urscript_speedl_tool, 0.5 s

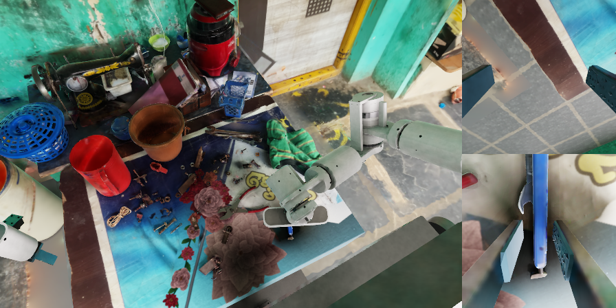R 182 871 275, 9 97 24, 99 -10 3, 30. L -444 662 131, 5 100 -3, 98 -6 -21, 94. Camera 893, 0 86 51, 100 0 0

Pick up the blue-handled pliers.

speedl(in_tool([-0.002, 0.000, 0.008, 0.00, 0.00, 0.00]), a=5) # right
rq_move(174) # right
speedl(in_tool([0.000, 0.000, 0.000, 0.00, 0.00, 0.00]), a=5) # left
rq_move(0) # left
